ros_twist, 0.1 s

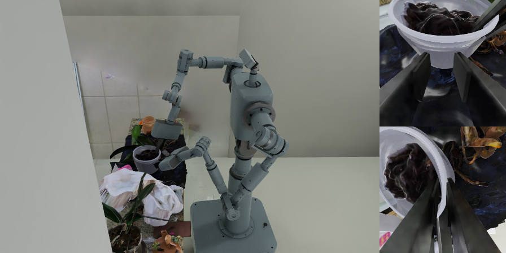R 516 139 96, 39 15 -91, -85 -31 -42, 9. L 518 217 76, 60 -51 -61, -65 -76 0, 31. Camera 499 1558 1219, -9 -82 -56, -99 11 0

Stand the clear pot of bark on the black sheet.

right_twist: {linear: {x: 0.007, y: 0.004, z: 0.045}, angular: {x: -0.03, y: -0.03, z: 0.02}}
right_gripper: {position: 0.000}
left_twist: {linear: {x: 0.013, y: 0.000, z: -0.006}, angular: {x: 0.00, y: 0.00, z: 0.00}}
left_gripper: {position: 0.030}
